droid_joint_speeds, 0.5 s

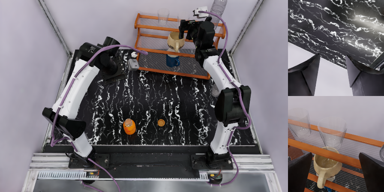R joints 10 111 100 10 1 0, 598 -198 357, 98 17 -1, 17 -99 0, 89. L joints -27 99 120 -88 -2 48, 319 179 305, 36 -15 -92, -91 -29 -31, 50. Camera -168 9 967, 50 2 -86, 1 -100 -2

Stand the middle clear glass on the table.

[0.00, 0.00, 0.01, 0.00, 0.00, 0.00, 0.02, 0.00, 0.00, 0.00, 0.00, 0.00, 0.00, 0.45]
